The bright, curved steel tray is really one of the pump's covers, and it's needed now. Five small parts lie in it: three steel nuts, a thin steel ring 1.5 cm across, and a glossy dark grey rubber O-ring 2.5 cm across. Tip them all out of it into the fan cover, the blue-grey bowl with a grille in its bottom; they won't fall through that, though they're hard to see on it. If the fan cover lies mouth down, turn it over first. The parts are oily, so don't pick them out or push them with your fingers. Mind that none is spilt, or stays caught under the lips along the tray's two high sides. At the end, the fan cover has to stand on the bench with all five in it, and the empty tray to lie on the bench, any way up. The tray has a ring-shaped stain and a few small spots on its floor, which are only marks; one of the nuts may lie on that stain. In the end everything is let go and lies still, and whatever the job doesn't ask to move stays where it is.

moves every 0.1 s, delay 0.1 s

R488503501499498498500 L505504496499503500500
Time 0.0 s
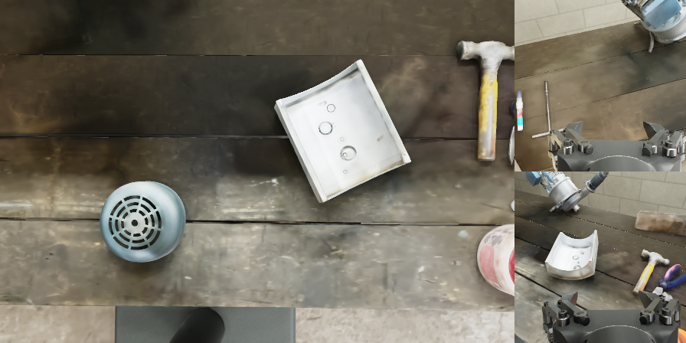C587 R588643217461561569587501548090e565615092 L369641278518584552595499470089e321542167

R477506502499496496500 L510508492499507500500
R458512502498493493500e496483487 L517514485498513500500e511486505
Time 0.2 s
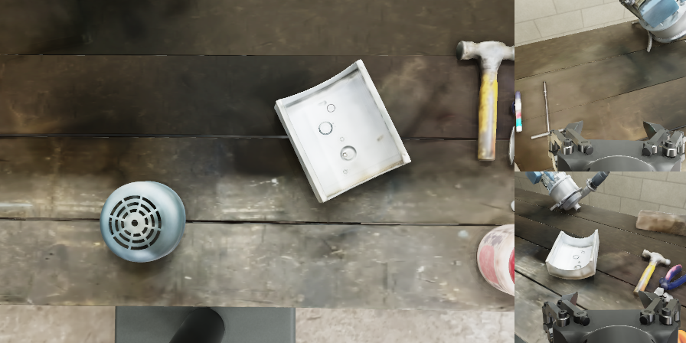C587 R586643217462562568587499550090e565614091 L370642277519584551594499467089e322542168

R447516502497491491500e497477485 L522518480497516499500e516481509
R433521500496486489494 L523521475496521500495
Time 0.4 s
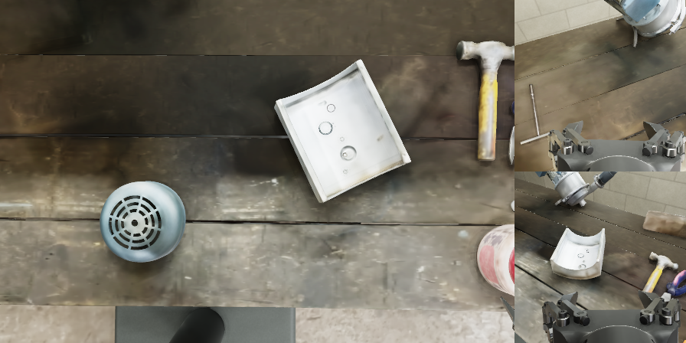C587 R578645219462565566584495553090e564612089 L374645274525584548590498457089e323540169

R429522501496484489494 L526523474496524499495
R426521502497482491491e510483507 L527524474497526497492e506500516
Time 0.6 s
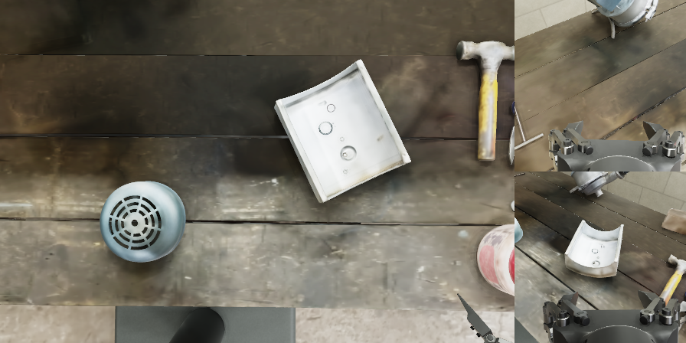C587 R565649220462570561578490561088e564609088 L379649269532585541582496443087e325538171

R425520503497480492494e516481515 L527523475499528496494e506502519
R425521502497479495492 L524525475500528496492
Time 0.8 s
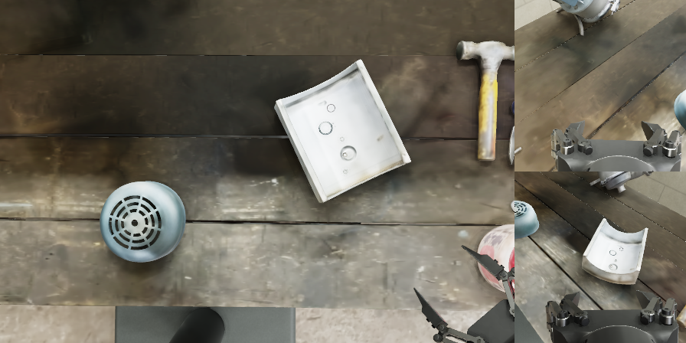C587 R551653221459573555570486570083e566606089 L386653264542585532568494427083e326539174

R424520503498479497494 L525525476500528494494
R425521503498479500492 L527524477501528492492
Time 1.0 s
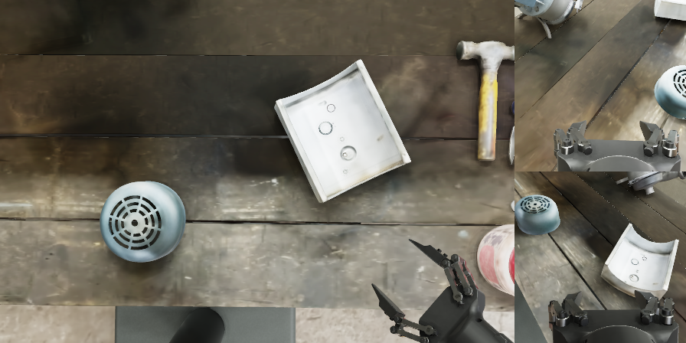C587 R537657222455575548559485579079e570603094 L391658258551583523551492415078e327541178

R424520502497479503495 L527524478503527492495
R426521502496481506495 L527525478504526491495
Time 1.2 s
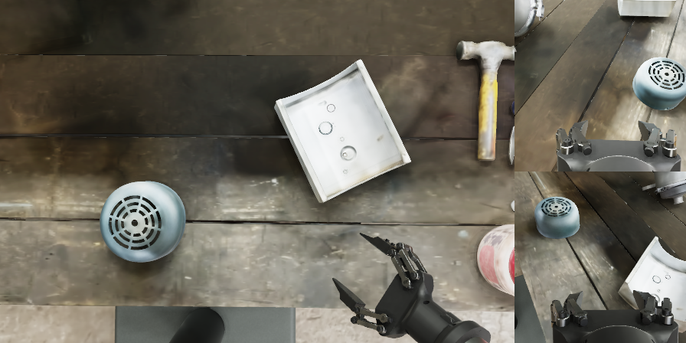C587 R522661224448575540548486587075e575601102 L396662253559580512532491406074e327545183

R426522503496482507500 L527525479504525490500
R429526502496484508500 L526527481504523490500
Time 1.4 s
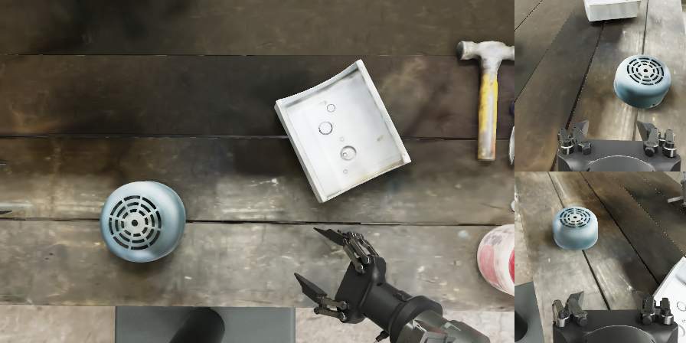C587 R508665225440573532537490592072e580599113 L402667248566575503513493401072e327549188

R430529502495486509500 L526528482505521490500
R440533500495489508500 L523527486504517492500
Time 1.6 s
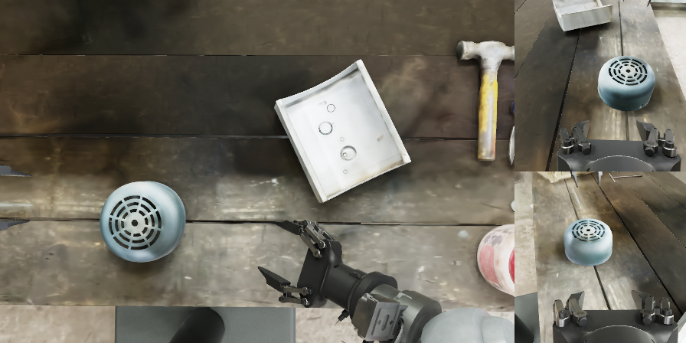C587 R494669227432569525529493596071e584595127 L407672244572570494496496400071e328555194

R450536498495491506500 L520526490503512493500
R466532497496494503500 L515520496502506496500
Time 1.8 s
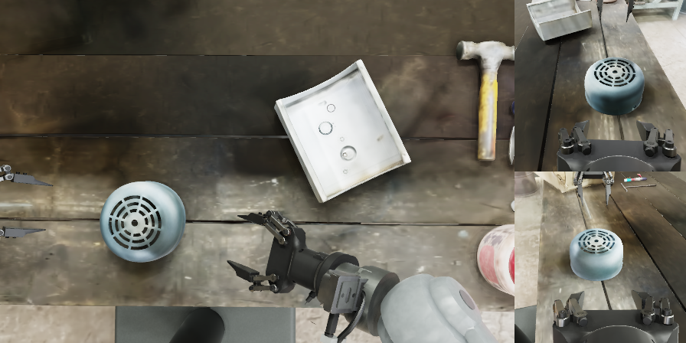C587 R482674229426565520523497597071e586591142 L412678241574566487484499401071e330560199

R478528497497497500500 L509516497
R489516497 L505507500
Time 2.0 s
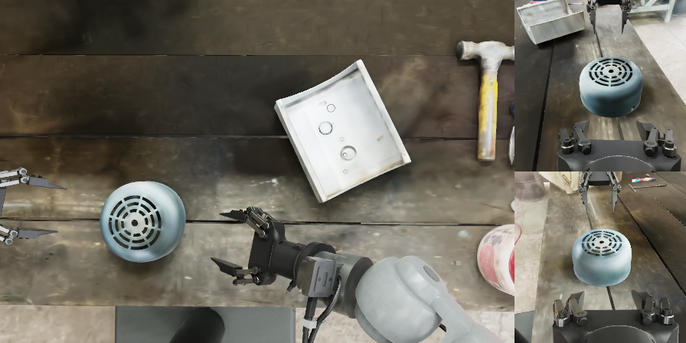C587 R476680229425564516520499598071e586588153 L415682240575564485481500402071e332563202

R496507496 L502503500
hold
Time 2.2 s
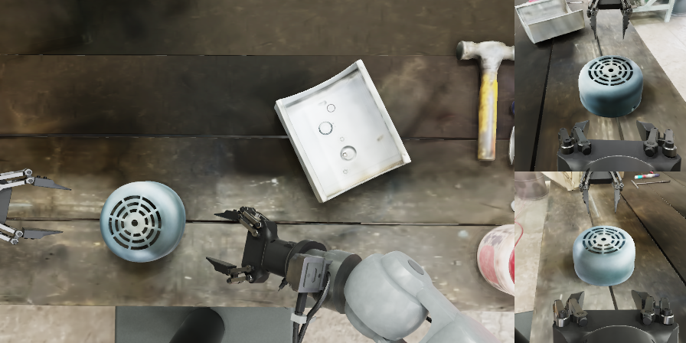C587 R474682228425564515520500598071e585588156 L415683240575564485481500402071e332563203

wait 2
R493508501 L507507499
R486514502 L513514498
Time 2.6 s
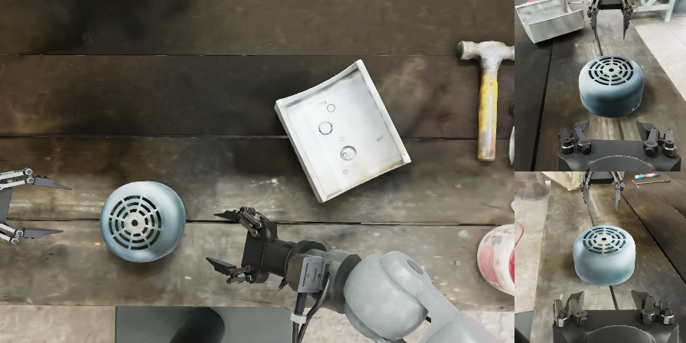C587 R474683229425564515520500598071e585588158 L416683240575564486481500402071e333564204

R477523501 L520522495
R472528501 L525526494
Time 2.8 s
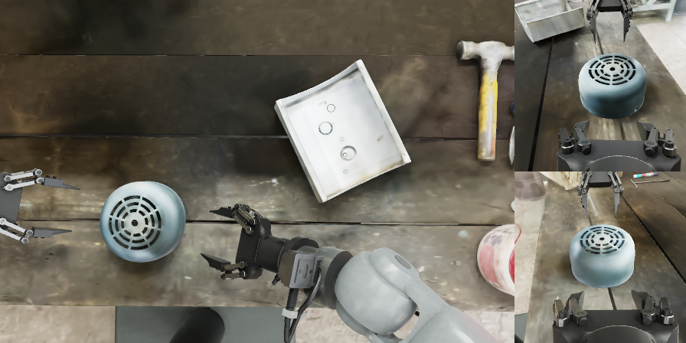C587 R471686230425564516521499598071e584588163 L419687240576564486481501402071e335566206

R473524498 L524521494
R476517497 L520514495e506513510
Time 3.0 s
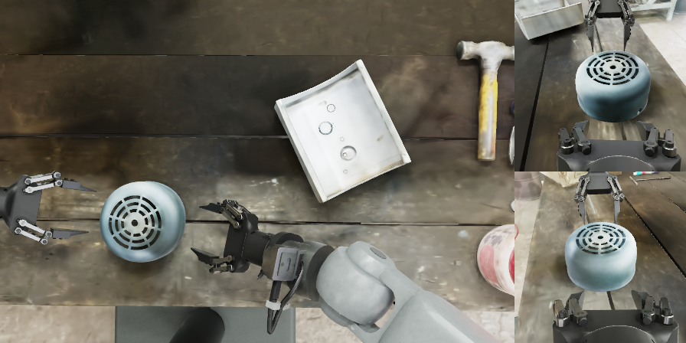C587 R466691231425564516521500598071e582588171 L424692239576564486481500402071e337569210

R483508500 L514506497e502509504
R489502501 L510502497
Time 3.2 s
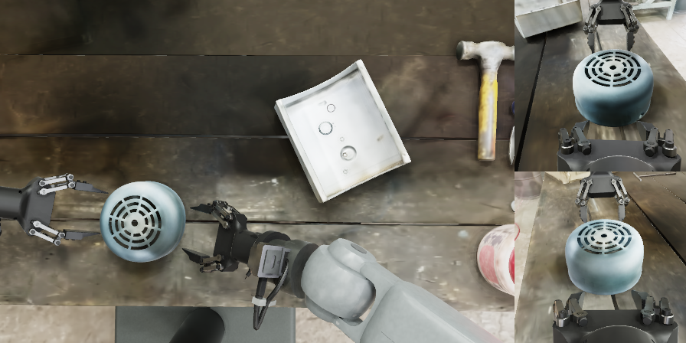C587 R462694231425564515520500598071e580589176 L427694238575564486481500402071e339571212

R493499502 L507500498
R493499502 L506500497
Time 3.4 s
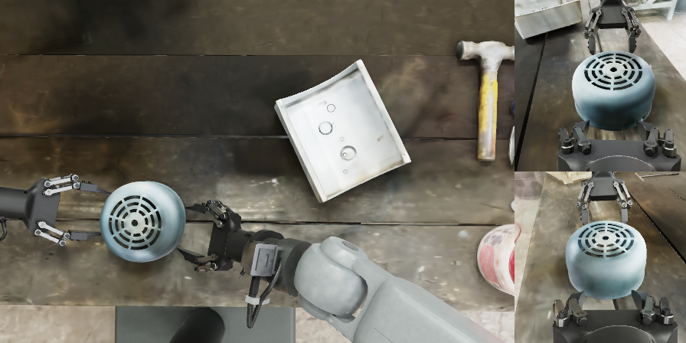C587 R460694231425564515520500598071e579590178 L429694238575564486481500402071e339571212

R494499501 L506500498
R494499501 L506500498
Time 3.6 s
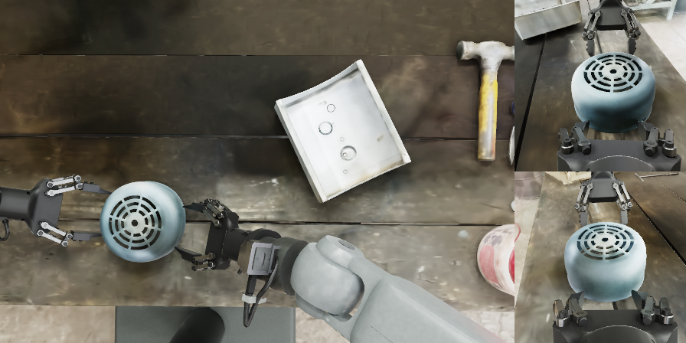C587 R459694231425564515520500598071e578590179 L430694238575564486481501402071e339571212

R496499501 L505499497
R496499500 L505499497
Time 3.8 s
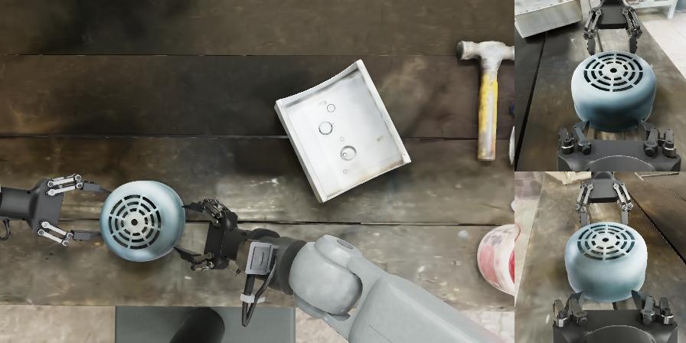C587 R459694232425564515520501598071e578590180 L430695238575565486481500402071e339571212

R497499500 L506498496
R497499500 L506498496
R497499500 L506498496
R497499500 L506498496
R497499500 L506498496
R497498500 L506498496
R497498500 L506498496
R497499500 L506498496
R497499500 L506498496
R497498500 L506498496
R497498500 L506498496
R497492500504499500500 L505491496503501498500
R498485500508499500500 L505484497506501498500
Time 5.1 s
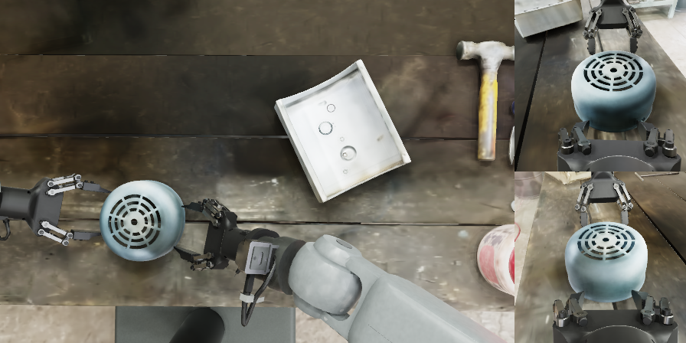C587 R459694232425565515520500598071e578590179 L430694238575565487481501402071e339571212

R498475500513500501500 L505476496511501497500
R498470500516500502500 L505472496515501496500
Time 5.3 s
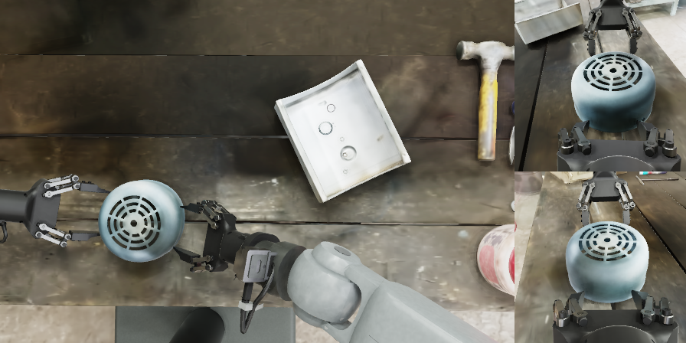C587 R459692232426564519519492598071e579589177 L430691238575565491481508402071e337569210

R499466499520499503500 L506468494518500495500
R501463501524499503500 L507465495521501494500
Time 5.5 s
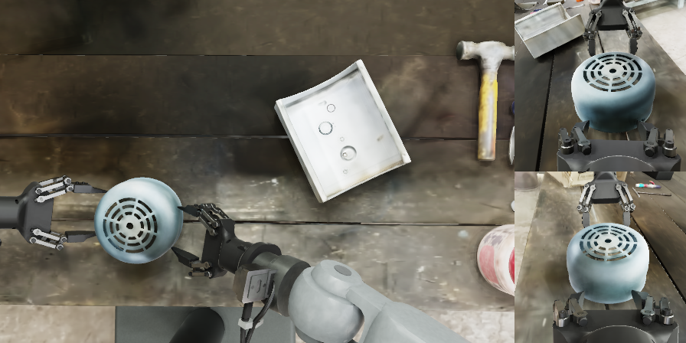C587 R459686232425561527518480596071e582589171 L430686239577564499481521404071e333566205

R503463500525499503500 L510463495523501494500
R504463501526498503500 L512464495524501494500
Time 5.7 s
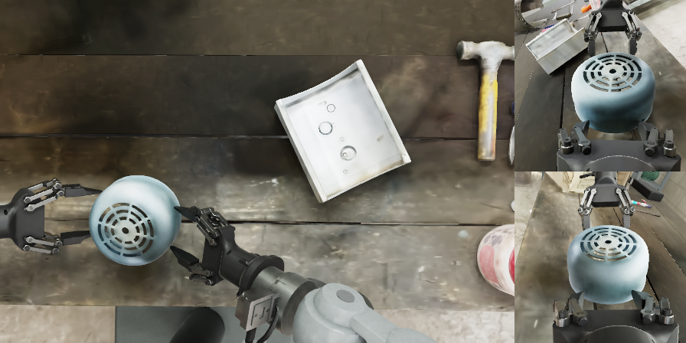C587 R459679233425555536517463591071e584589164 L431679240580560509482538409071e327564198

R507466502526497503500 L514466495524502493500
R508467502525496503500 L515467495523502493500
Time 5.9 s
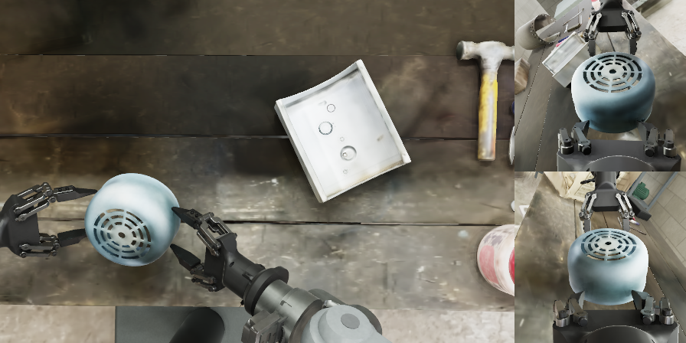C587 R461673233423546545515446583071e585590156 L432672240582554520484555418071e323565192

R510469502525495503500 L516469496523503493500
R511470504525495502500 L517470497523504493500
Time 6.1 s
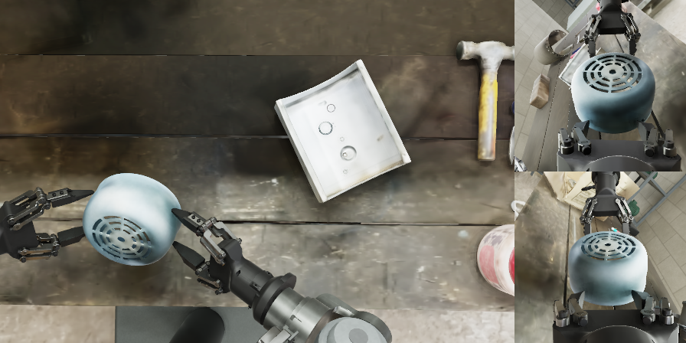C587 R463666234421537550513431571071e586590150 L434666241584546528486569429071e319567187

R512474505525494502500 L518473497523505492500
R512475505525493502500 L518475498523505492500
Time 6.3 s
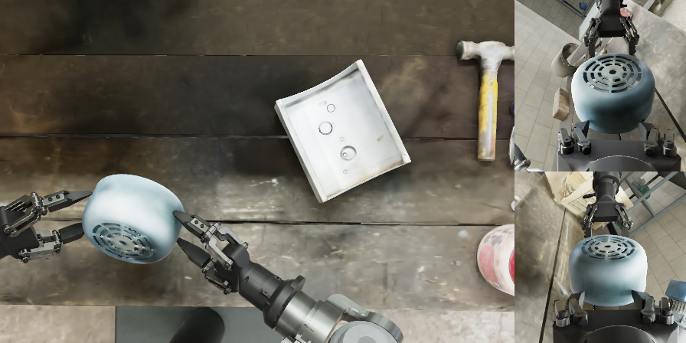C587 R465661235419527552511419558072e586590146 L437661242587536533488581443071e317570185

R512478505525492501500 L518479497522507492500
R511478505525492500500 L518480499522508492500
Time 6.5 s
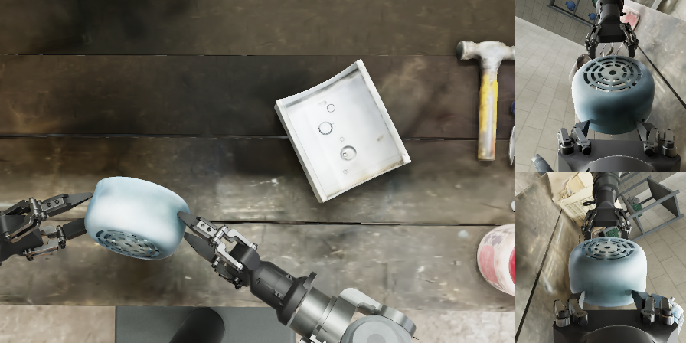C587 R468656236416517552508410543072e586590145 L440656243590525535491591458071e317573186

R509481505524491499500 L517484501522509494500
R508482505524489499500 L516486501523509494500
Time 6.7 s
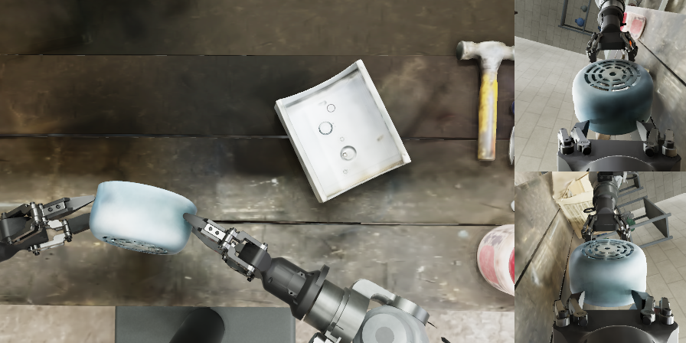C587 R471653237414509550505404526072e586590146 L443652243593514534495597474071e318576189

R507485506525488498500 L515489502523510495500
R506488506525488497500 L514492501523510496500e518509529
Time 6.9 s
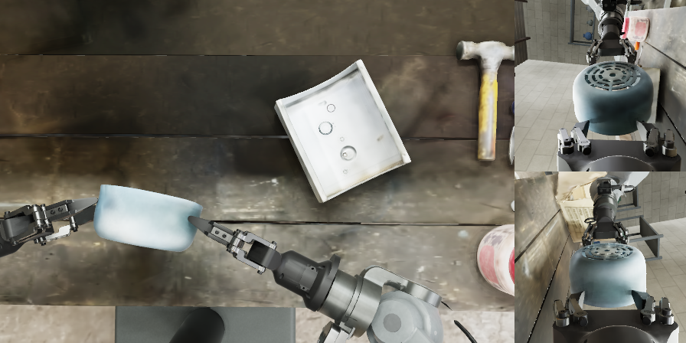C587 R473650238410503544502400510072e586590149 L445649244596504529498600492071e321578194

R504490505524487495500 L512495503523511497500e520508529
R504493504523487494500 L512497501523513498500
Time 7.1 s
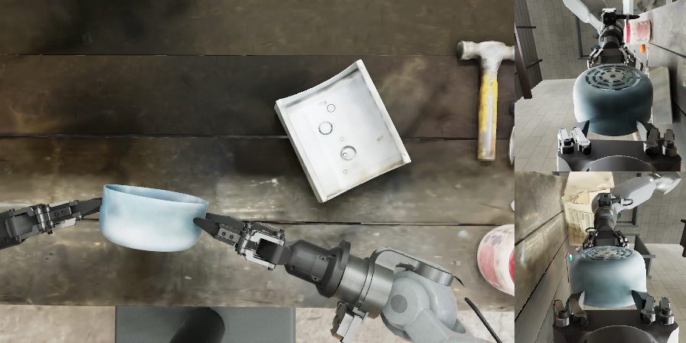C587 R476648238407499537498400492072e586590154 L447647245597497523501600509071e324580199

R502495505523486494500 L510499502523514499500
R501497504523486493500 L509501503523514500500
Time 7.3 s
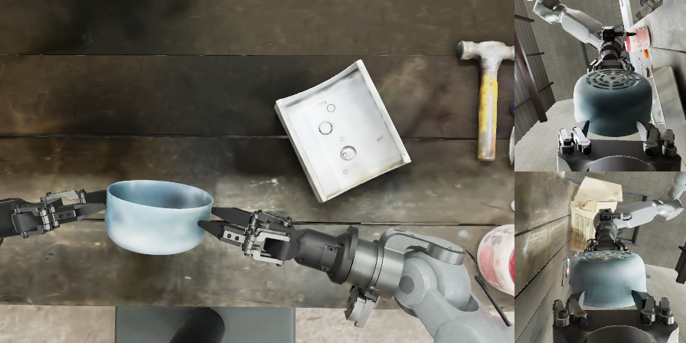C587 R477648239404499528494403476072e585590158 L449647245599492513505597525071e328582204

R499500504522486491500 L507503503523513502500
R499501503521487491500 L507505502523513503500
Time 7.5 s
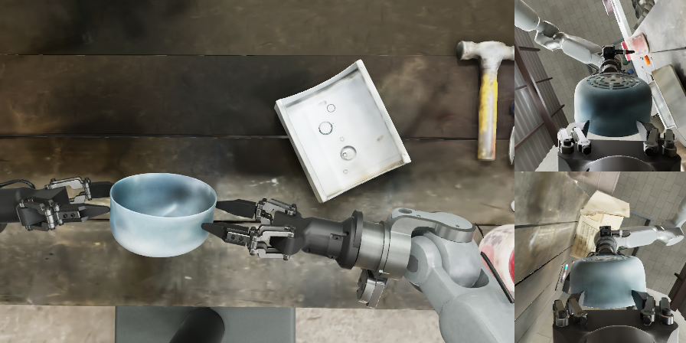C587 R478649239402502519491408461072e584590163 L450648245600491502507591540071e332583208

R497503504521488490500 L505507501523514504500
R496505503521488490500 L504509500523514505500
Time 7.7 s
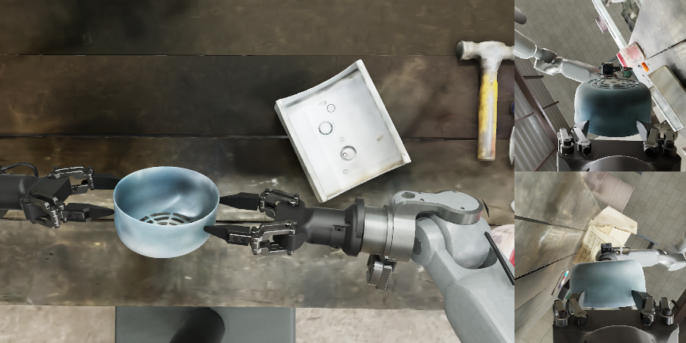C587 R479651239401508511488416447072e583589166 L451649245599494491510584554071e336583212

R496507503521489489500 L503511500523512506500
R495509502521490489500 L503512501523512507500
